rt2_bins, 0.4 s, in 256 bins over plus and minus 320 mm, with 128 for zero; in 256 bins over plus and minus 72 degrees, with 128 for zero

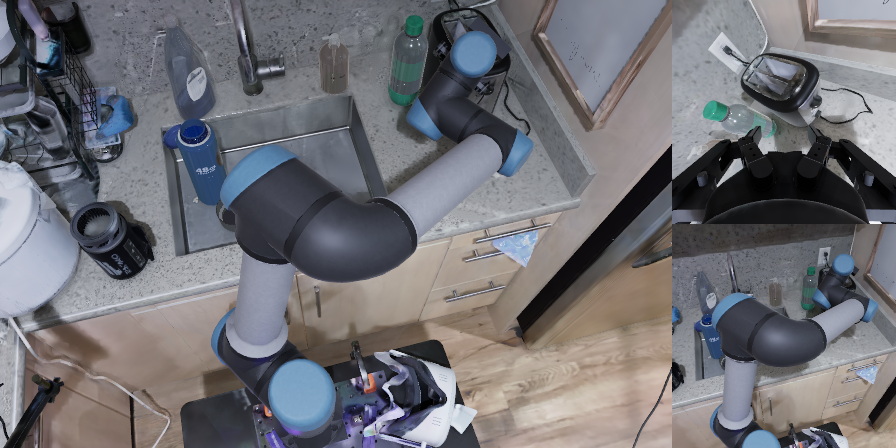R 549 -509 389, 56 -30 -78, -78 -52 -35, 72. Camera -204 -2 1251, 47 -14 -87, -28 -96 0

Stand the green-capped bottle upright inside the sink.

0 163 148 141 101 140 157 38
